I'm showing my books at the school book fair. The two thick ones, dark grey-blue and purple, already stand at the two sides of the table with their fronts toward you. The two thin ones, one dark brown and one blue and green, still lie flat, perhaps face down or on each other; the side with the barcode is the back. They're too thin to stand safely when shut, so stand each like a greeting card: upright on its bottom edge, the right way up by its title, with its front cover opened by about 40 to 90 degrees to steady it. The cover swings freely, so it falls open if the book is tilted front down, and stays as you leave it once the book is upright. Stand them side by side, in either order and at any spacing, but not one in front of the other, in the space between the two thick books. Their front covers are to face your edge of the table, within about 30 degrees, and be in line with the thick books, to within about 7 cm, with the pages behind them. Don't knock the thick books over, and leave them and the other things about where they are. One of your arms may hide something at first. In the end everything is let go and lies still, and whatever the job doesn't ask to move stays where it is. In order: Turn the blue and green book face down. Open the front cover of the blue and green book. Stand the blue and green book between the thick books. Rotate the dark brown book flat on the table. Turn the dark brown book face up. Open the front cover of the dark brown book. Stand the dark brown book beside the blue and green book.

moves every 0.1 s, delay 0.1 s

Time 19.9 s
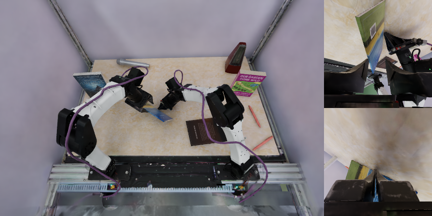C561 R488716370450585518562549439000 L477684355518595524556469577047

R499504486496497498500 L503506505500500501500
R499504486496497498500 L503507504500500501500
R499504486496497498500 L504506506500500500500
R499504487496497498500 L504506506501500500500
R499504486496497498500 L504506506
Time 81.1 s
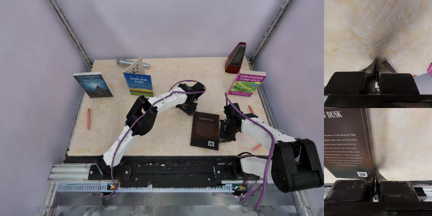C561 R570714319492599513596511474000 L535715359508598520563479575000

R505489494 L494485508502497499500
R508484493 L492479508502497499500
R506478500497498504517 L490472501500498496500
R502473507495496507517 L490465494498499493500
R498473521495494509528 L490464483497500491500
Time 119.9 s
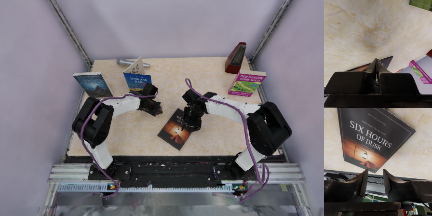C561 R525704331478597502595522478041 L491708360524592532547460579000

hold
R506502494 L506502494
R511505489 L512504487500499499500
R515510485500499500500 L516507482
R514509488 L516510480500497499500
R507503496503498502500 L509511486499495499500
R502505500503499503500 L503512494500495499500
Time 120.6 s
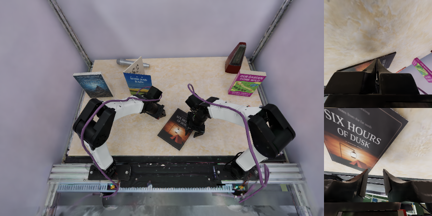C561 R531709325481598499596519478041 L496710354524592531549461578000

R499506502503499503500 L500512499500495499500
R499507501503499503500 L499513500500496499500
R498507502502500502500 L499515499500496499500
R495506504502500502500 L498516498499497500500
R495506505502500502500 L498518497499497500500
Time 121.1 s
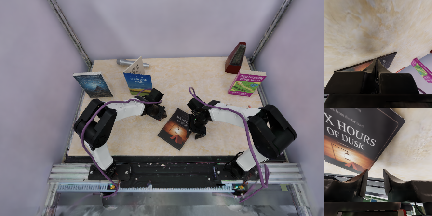C561 R531712325479598501596520480041 L497710354525591534546458578000

R496508504 L498517497
R498510502 L498519496498498501500
R498510501 L497521496497498501500
R498508501 L497521496497498501500
R498505501 L497521495497498501500
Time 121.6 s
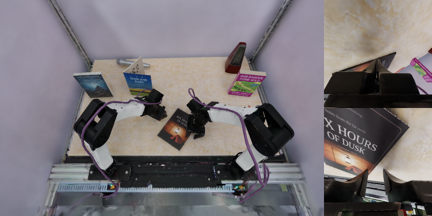C561 R531714325479598501596521480041 L497711355525590535546457578000

R498504501 L496519495497498501500
R498504501 L496518495497498501500
R498504501 L497518495497498501500
R498504501 L496518495497498501500
R498504501 L496516495497498501500
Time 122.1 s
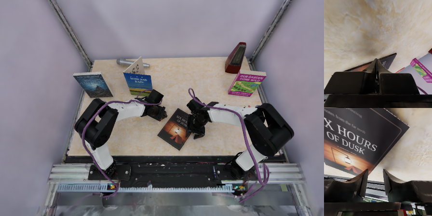C561 R531714325479598501596521480041 L497713354525591534546458578000

R499504501 L498510497
R499504502 L500502500
R498504502
R498504501
R498504501
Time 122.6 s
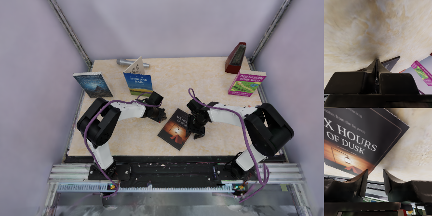C561 R531714325479598501596521480041 L497715354524591534544459580000

R498504501
R498504501
R498504501
R495501502 L499502499
R491498502 L499503499
R485498507 L499503499
R479498512 L499503499
R470499519 L499503499
R464499524 L499503499
R464499524 L499502499
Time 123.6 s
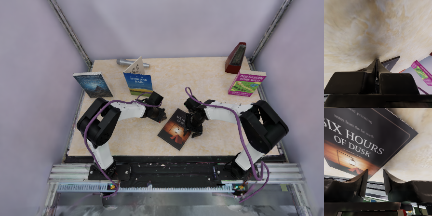C561 R526715329480598500596520480041 L497715354524591534544459579000

R466499523 L499502498
R500500500500500500500 L500500500
R500500500
R507500494
R504501495
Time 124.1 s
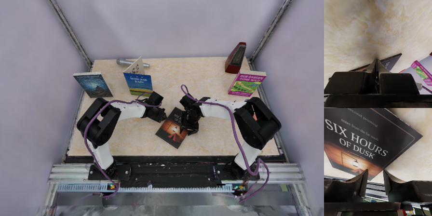C561 R524714330479598500596521481041 L497715354524591534544459579000

R502501497
R502501497
R502498497 L500501500
R503495497 L500503500
R503495497 L500503500
R502495497 L500503500
R501495499500500500500 L500503500
R500495501501500501500 L500502500
R498495503 L500502500
R495495505 L500503500
R495495504 L500503500
R493495506 L500502500
R491494508 L500502500
R491494509 L500503500
R492494509 L500503500
R493495507 L500503500
R494495505 L500503500
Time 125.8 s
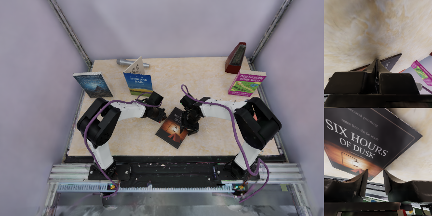C561 R523714331479598500596521481041 L497715354524591534544459579000

R494495505 L500503500
R494495505 L500502500
R495495505 L500502500
R495496504 L500503500
R495497504 L500503500
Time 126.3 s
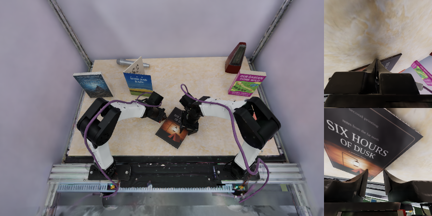C561 R523714331479598499596520480041 L497715354524591534544459579000

R495498504 L500503500
R495498504 L500503500
R496498504 L500503500
R496498504 L500503500
R496498504 L500502500
R496498504 L500502500
R496498504 L500502500
R496498504 L500503500
R496498504 L500503500
R496499503 L500503500
R496499503 L500503500
R496499503 L500503500
R496499503 L500503500
R497499503 L500502500
R497499503 L500503500
R497499503 L500503500
R497499503 L500503499
R493499505 L500503499
R489499508 L500503499
R486499510 L501503499
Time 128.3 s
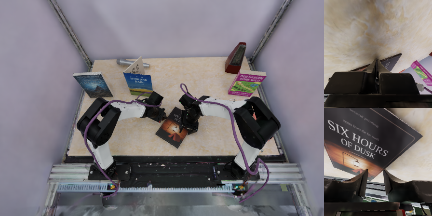C561 R523713332480598500596520480042 L496715355524591535544458580000

R484500511 L502503497
R487499508 L504503494
R489498506 L505503491498503498500
R491494505501500503500 L506503490497503498500
R491492505501500504500 L506503489497504498500
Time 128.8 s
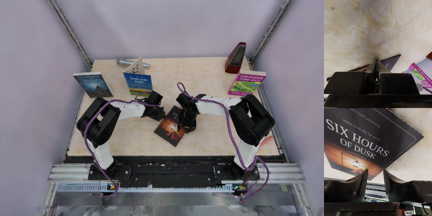C561 R521714333482598499596518480043 L495715357521590538542457580000

R491486506502503507500 L506503489497504498500
R491482506503506510500 L506503489497504498500
R490477508505511515500 L506503489497504498500
R490472509507516521500 L506503489497504498500
R490471510508519525500 L507503489496504498500
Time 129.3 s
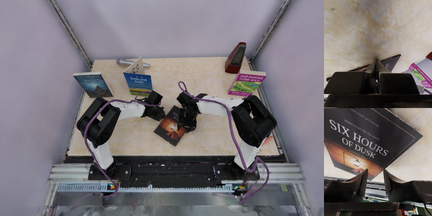C561 R521710334477597503594523475043 L495715357521590538542457580000

R490473511509520526500 L507503489496504498500
R490476511509520526500 L507503489496504498500
R491478510510520525500 L507503489496504498500
R491478510511520525500 L507503488496504498500
R492477510512520525500 L507503488496504498500
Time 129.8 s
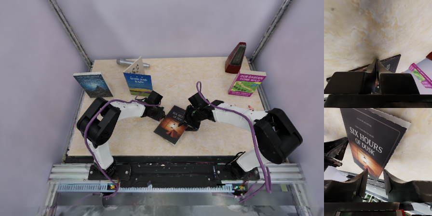C561 R520703335458588522577548458043 L495715357521590538542457580000

R491477510512515525500 L507503489496504498500
R496483504509509521500 L506503489497504498500
R500497497501504509500 L505503489497503499500
R501506495494502500500 L504503490497503499500
R498511497488501490500 L500498492497503499500
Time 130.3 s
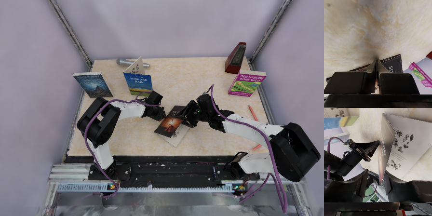C561 R513690342438566543554575462042 L496715357522590537542457580000

R494512500483501483500 L497494495497503499500
R494518498479500477486 L486485500498498500522
R500529492476501472486 L475476505498494500522
R510538486474501469475 L464469506499490500540
R517540482474502469484 L454466506499487501525
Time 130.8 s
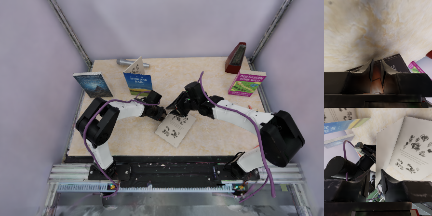C561 R501683351444573538560568458025 L492714356522592533540461583027

R524539477478501473489 L465468507502490500518
R529537473480501476483 L465469505504490499526
R533538471482501477484 L465473502504490499523
R531537473483500478487 L462475500504489499517
R523525481488500485500 L464476499503490499524
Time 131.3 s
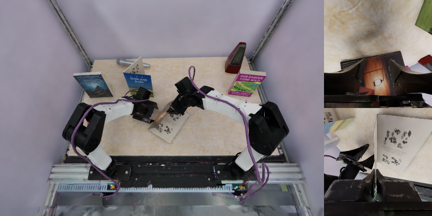C561 R501687350456586528569552450002 L478708356517592534531462587067

R524522482489501486500 L471478500504492499523
R524523480490501487500 L475481501504494499517
R524523480490501487498 L478482502505494498500
R524523480490500487498 L481483502505496498500
R524523480490500487498 L484483503505496499500
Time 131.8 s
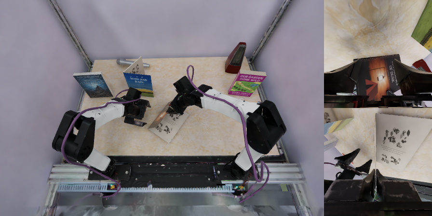C561 R501687350457586527569551449002 L470705354515593534524463590090

R524522480490500488498 L486483504505497499500
R523522481490500488498 L487484505506497499500
R522521482491500488498 L486484504506497499500
R522521482491500488498 L486484504506498500500
R522521482491500489498 L490484506506498500500
